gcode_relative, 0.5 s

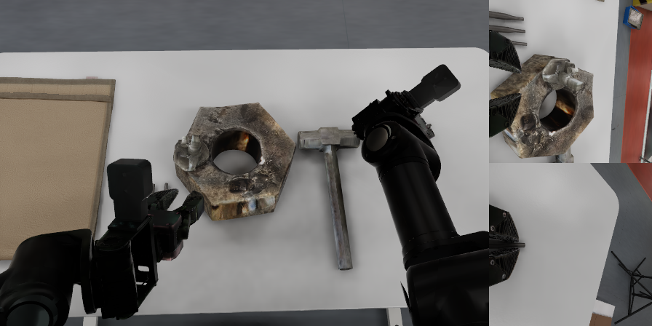R 625 -421 13, 31 -64 -70, -91 -42 -1, 9. L 423 81 137, 68 -22 -70, -14 -97 18, 27. Camera 149 -4 864, 42 -3 -91, -2 -100 2

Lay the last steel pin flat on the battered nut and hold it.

T1 G91 G1 X-1.3 Y22.3 Z31.9 A6.3 B-5.7 C6.4 S0.0
T2 G91 G1 X5.9 Y-10.7 Z0.3 A-2.5 B0.3 C-0.6 S27.9
